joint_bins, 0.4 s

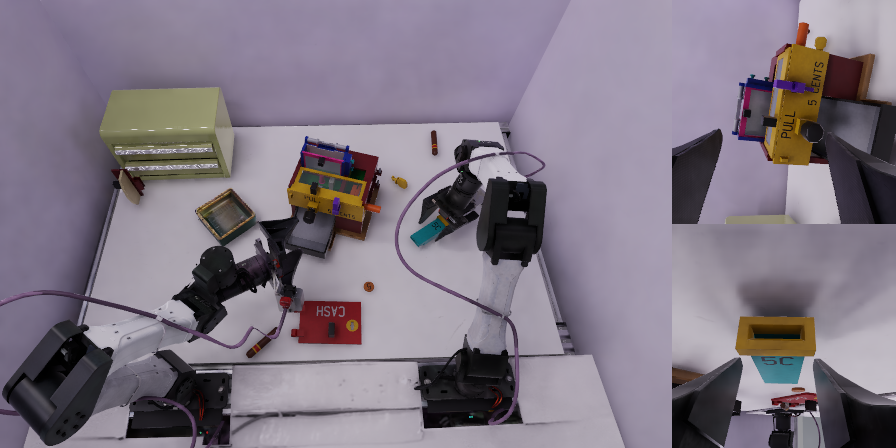R joints -6 129 99 -69 -12 49, 375 -285 28, -13 22 -97, -83 -55 -1, 59. L joints -38 67 19 43 23 75, 265 52 190, 47 -88 -9, -30 -6 -95, 86. Camera -156 -6 958, 51 -3 -86, -4 -100 1

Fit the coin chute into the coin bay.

128 128 128 128 128 128 171 128 128 128 128 128 128 255
